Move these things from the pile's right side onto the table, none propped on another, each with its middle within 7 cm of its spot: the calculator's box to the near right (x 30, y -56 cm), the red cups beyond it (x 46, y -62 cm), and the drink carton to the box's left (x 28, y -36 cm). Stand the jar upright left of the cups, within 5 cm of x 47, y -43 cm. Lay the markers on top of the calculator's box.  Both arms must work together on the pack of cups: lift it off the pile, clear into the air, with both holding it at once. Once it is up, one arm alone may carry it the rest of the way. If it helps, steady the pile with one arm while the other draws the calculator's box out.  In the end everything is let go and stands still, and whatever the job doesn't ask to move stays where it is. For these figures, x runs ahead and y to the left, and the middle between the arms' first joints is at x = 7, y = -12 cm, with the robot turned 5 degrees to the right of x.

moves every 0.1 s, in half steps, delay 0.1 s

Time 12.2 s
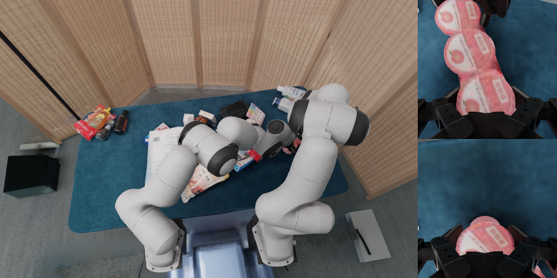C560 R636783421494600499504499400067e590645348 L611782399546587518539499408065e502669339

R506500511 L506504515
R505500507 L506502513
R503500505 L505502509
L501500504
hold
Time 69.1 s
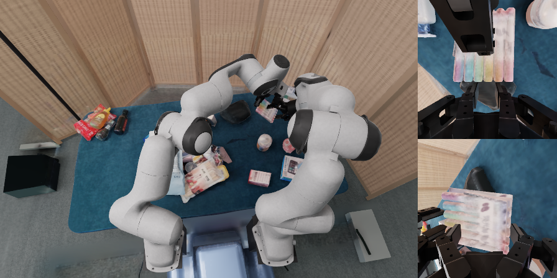C560 R585751429438573531566569469071e582631327 L566744438491598517453511413025e481662350

R514488431497498493500 L565518400487496480500
R517486428497498493500 L568514397487496480500
R522488418497498492500 L573516385485498478500
R514488435497498493500 L565512402487498480500
R514486431497498493500 L565512398487498480500
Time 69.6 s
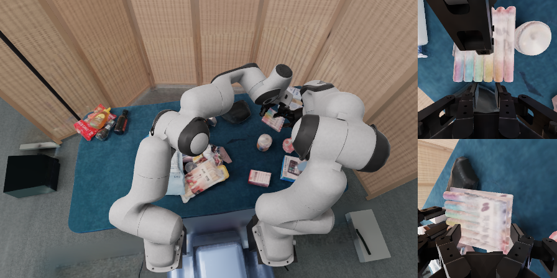C560 R591751417442576528569565467071e583628319 L572746426496599514453511412025e480658348

R514488429497498492500 L568510397485496480500
R522490420497498490500 L575512388485496478500
R511488439499500492500 L567508405486496482500
R514488435499500492500 L567506401487496480500
R516488432497498492500 L570506397485496480500
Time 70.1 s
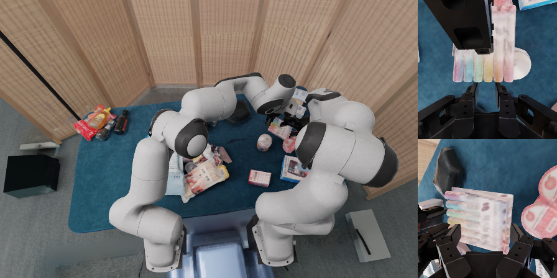C560 R598752403446580526573560466071e582626310 L578749413502599511454511412025e479654345

R522490420496498489500 L577506386485496478500
R513490439497500493500 L567504405486496482500
R513490437499500494500 L569502401486498482500
R516490434499500492500 L572502397487498480500
R521492422497498490500 L579502388485496480500
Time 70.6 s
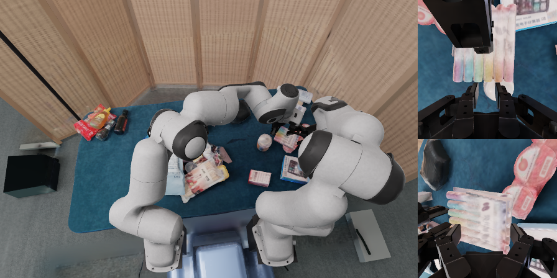C560 R605752390451584523576554464071e581624301 L585751400509599507455511411025e479651342

R513492439497500492500 L571500403486496482500
R513492437497500492500 L571498401486496482500
R516492434497500492500 L574498398486496482500
R523494425497498490500 L579498388487496480500
R513494441499500492500 L570496405488498482500
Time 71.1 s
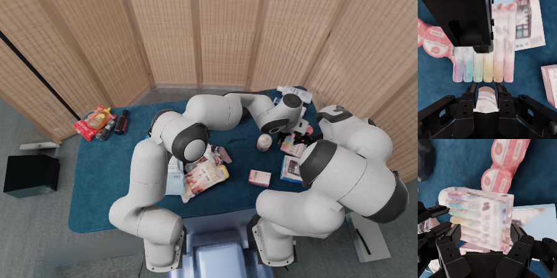C560 R612752377455587520579549463071e580624293 L592754387514599504456510411025e480650340

R513506441499500494500 L570506405488498482500
R511516441499498492500 L570514405488498482500
R510524445499498492500 L570518409486496482500
R504548456499498494500 L564540420488496484500
R498564469501496496500 L560554438488496486500
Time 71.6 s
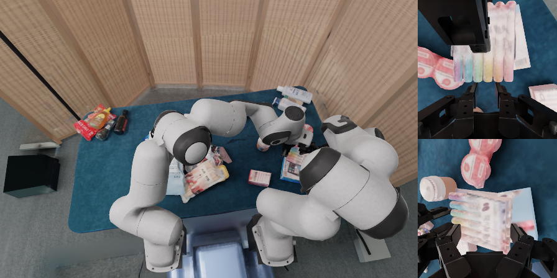C560 R617755367459589519580545460071e579624290 L596758377519598502457510410025e482650339

R494562483503494496500 L556552452490498488500
R495568495502494498500 L554558463490498488500
R493568505 L552556473492498489500
R492566511 L552552477494498489500
R492554511 L552538479493498491500
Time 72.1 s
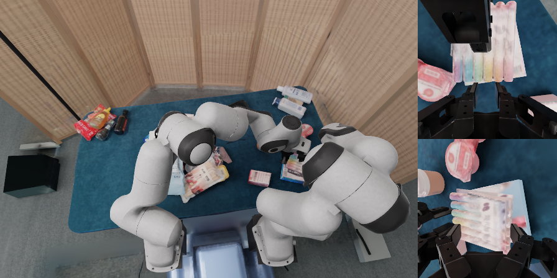C560 R617765364460590519581544461071e581624294 L596769373520598500458509410025e485653340

R492548511 L552532479495498491500
R494540511 L554524480495498491500
R496536514 L555520482497498490500
R496530514 L557516482497500490500
R496530514 L557516484497500490500
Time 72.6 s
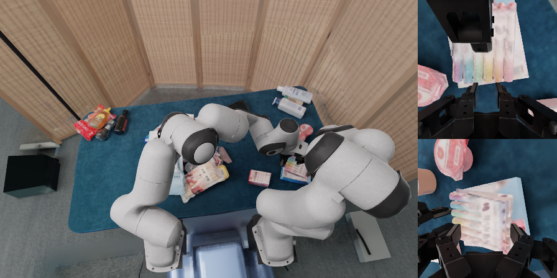C560 R616770363460590519581544461071e584624300 L596774373520598499458508410025e486655342

R496530516 L555518484497500492500
R496532516 L555520484497498492500
R498532516 L557518484497498492500
R498526516 L557514484497498490500
R500520516 L559508484497500490500
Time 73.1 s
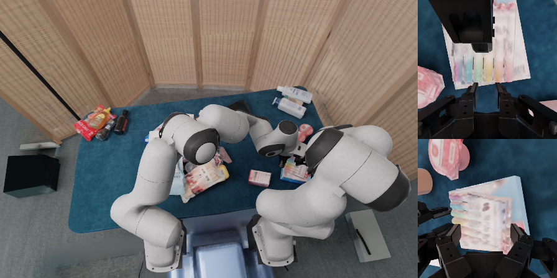C560 R616773363460590519581544461071e585625303 L595776372520598499458508410025e487656342

R498516516 L559506484497500490500
R498516516 L557506484497500490500
R498516516 L557506484497500492500
R498516516 L557506484497500492500
R498516516 L557506484497500492500
R498516516 L557506484497500492500
R504512513 L542502490497500492500
R510510512 L527500496497500492500
R515506508 L510496501497500492500
R521504507 L495494507497500492500
R522502503 L487492508497500493500
R526502500 L480488511497500493500
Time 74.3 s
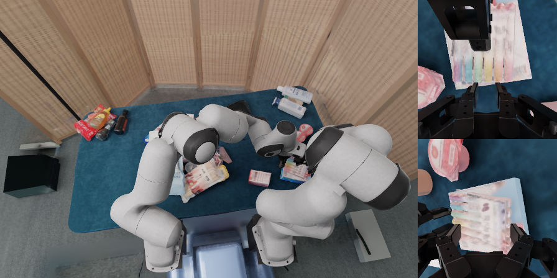C560 R617772364460589520580545461071e585625303 L594777373522597499458508410025e485656343

R529490496 L482468512
R529476494 L487448508
R529454492 L491418507
R529434492 L492396503
R531408492 L482374501
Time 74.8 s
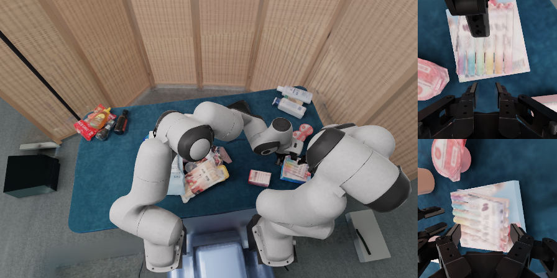C560 R618768364459589517581545463071e584625299 L593770374525597499458509410025e481652342

R534390491 L471358502
R539376494 L442360508499498504517
R543372498 L419366514499498504517
R547382509501504496507 L394390519498498502537
R552394518499502496507 L379410523498500502524
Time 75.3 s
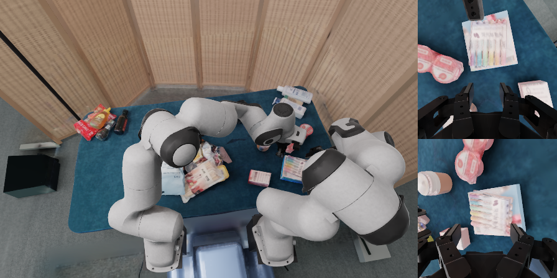C560 R623745365458589519581546463075e578624285 L583745377524597499458509410048e471639331

R553416524497502495511 L382432521498500502534
R553434526497500495505 L392444517500498502523
R549454521495500495507 L418452508500498500522
R544466519494500497500 L439456503500498500514
R537484509492500497500 L466464497498500498508
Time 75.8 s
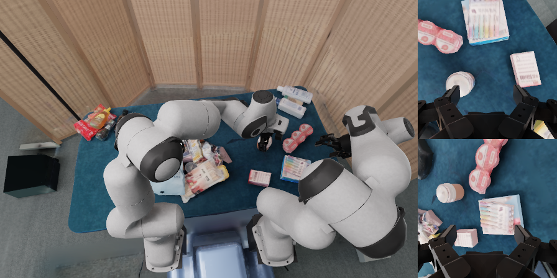C560 R628733370459589521581546464085e576625281 L566739381523597499458509410084e463631321

R530498504492500497500 L487470494
R526508502492498497500 L501476494
R524512500492498497500 L509478493
R522514499492498497500 L511478496
R524512500492498497500 L508480497
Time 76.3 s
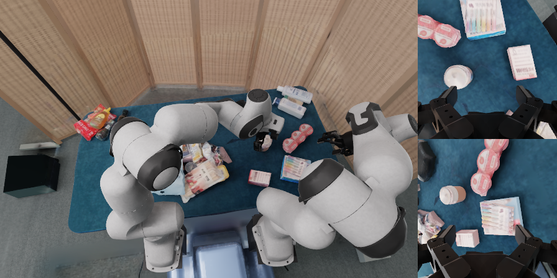C560 R629732371459589521581546464085e576625283 L564737380523597498458508410085e463629315

R522512501492500497500 L506482501
R516508500 L504486503
R510504499 L504492503
R504500499 L504496503
R501498496
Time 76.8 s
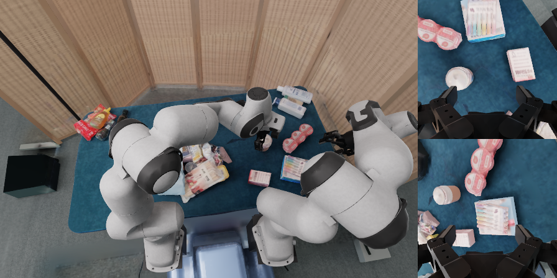C560 R632733371460590517582544462085e578624286 L564734380524597499458509410085e463629314

R499496496
R497496495
R496496497 L502504500
R494496497 L502504500
R494496499 L502504500
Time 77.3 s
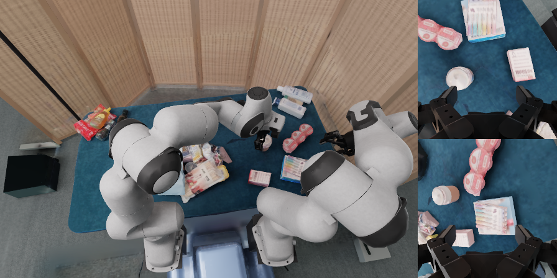C560 R632733371460590517582544462085e578624286 L564734380524597499458509410085e463629314

R494496499 L502504500
R496496497 L502504500
R496496497 L504504501
R496496497 L504504501
R496498497 L504504501
R496500497 L504504501
R496502497 L504502501
R496504497
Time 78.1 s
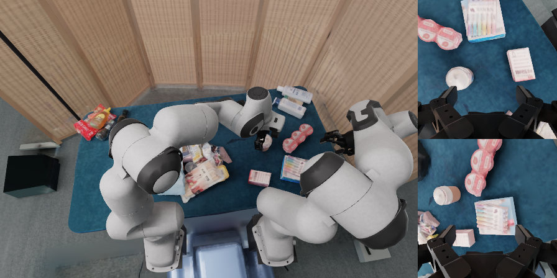C560 R632732371460590518582544462085e577624285 L564735380524597498458508409085e463629314

R498504498
hold
hold
hold
hold
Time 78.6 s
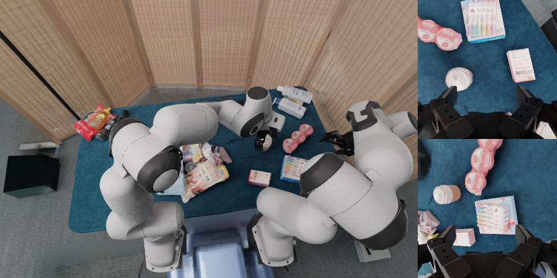C560 R631733371460590518581544462085e577624285 L565735381524597498458508409085e463629315

hold
hold
hold
hold
hold
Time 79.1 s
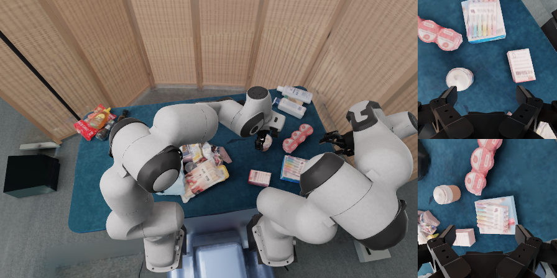C560 R631733370460590518581544462085e577624285 L565735381524597498458508409085e463629315

hold
hold
hold
hold
hold
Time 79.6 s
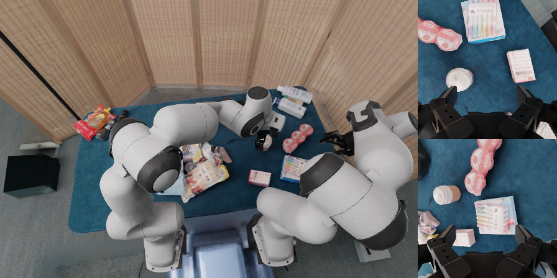C560 R631733371460590518581544462085e577624285 L565735380524597498458508409085e463629315

hold
hold
hold
hold
hold
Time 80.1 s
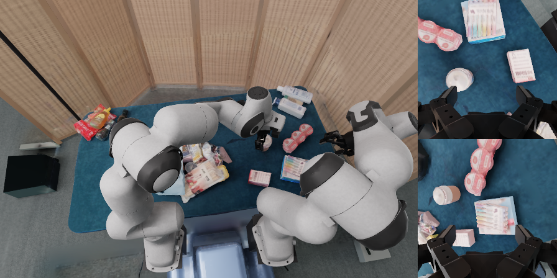C560 R632733371460590518581544462085e577624285 L565735380524597498458508409085e463629315

done
